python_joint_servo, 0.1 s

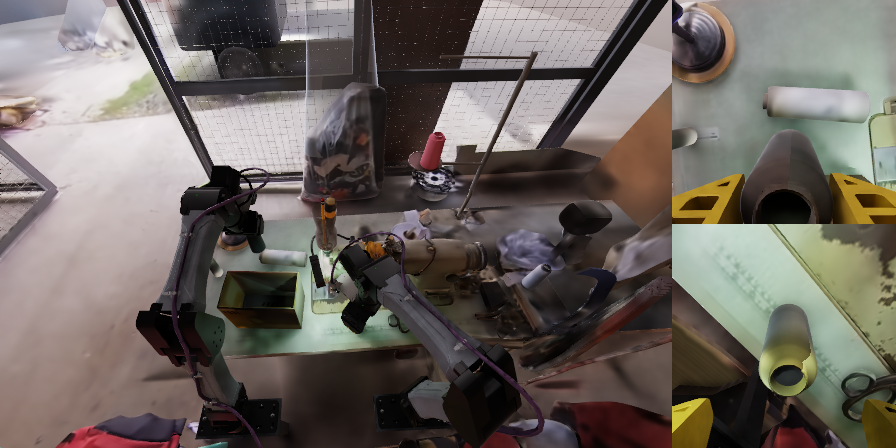R joints 29 80 68 -72 -3 -20, 216 -101 487, 7 9 -99, 77 -64 0, 70. L joints -2 107 120 -77 1 1, 426 210 609, 44 -3 -90, -6 -100 0, 39. Camera -59 -34 1196, 64 -1 -77, -3 -100 -2
right.servo_j([0.509, 1.399, 1.187, -1.252, -0.044, -0.356])
right.gripper.move(0.070)
left.servo_j([-0.044, 1.864, 2.093, -1.344, 0.017, 0.019])
left.gripper.move(0.039)

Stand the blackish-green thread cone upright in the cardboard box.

left.servo_j([-0.018, 1.671, 1.967, -1.385, 0.020, 0.017])
left.gripper.move(0.000)
